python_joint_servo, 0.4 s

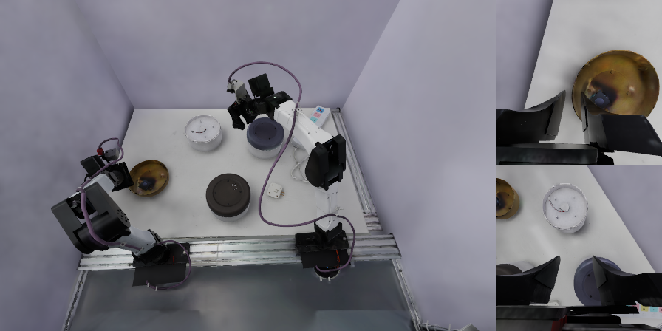R joints 27 119 115 -38 -21 -19, 471 -15 209, 46 63 -62, 81 -58 2, 70. L joints 35 87 44 -9 11 14, 299 480 42, 60 17 -78, 29 -96 1, 34. Camera -135 6 857, 51 -5 -86, -8 -100 2
right.servo_j([0.466, 2.080, 2.004, -0.659, -0.365, -0.328])
right.gripper.move(0.070)
left.servo_j([0.605, 1.525, 0.761, -0.162, 0.192, 0.247])
left.gripper.move(0.034)

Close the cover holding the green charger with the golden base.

right.gripper.move(0.069)
left.servo_j([0.603, 1.536, 0.763, -0.133, 0.188, 0.247])
